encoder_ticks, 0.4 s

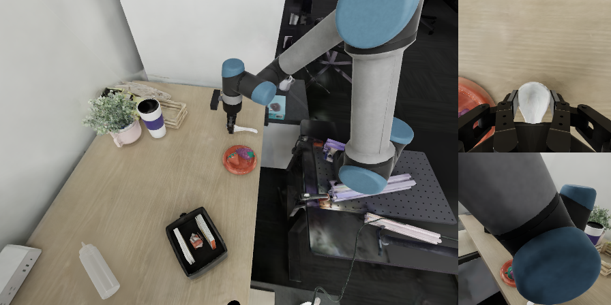R joints -212 -67 120 -143 -90 -32, 494 -155 45, 0 0 -100, 0 -100 0, 40. Camera 427 506 766, 7 -58 -81, -99 -12 0
-369,1286,3416,417,1025,1682,40

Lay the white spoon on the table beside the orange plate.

-368,1299,3419,401,1025,1682,0
